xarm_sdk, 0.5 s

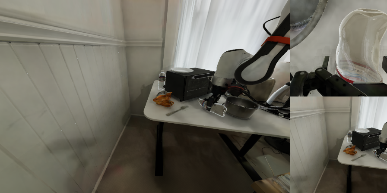R 438 143 22, 3 -4 -100, -47 88 -5, 88. Camera 16 665 372, 87 -16 -46, -18 -98 0
arm.set_servo_cartesian([437.6, 142.6, 21.8, -177.3, 0.6, -152.2])
arm.set_gripper_position(848)

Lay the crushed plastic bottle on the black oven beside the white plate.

arm.set_servo_cartesian([438.7, 143.5, 18.6, -177.2, 0.6, -152.3])
arm.set_gripper_position(849)
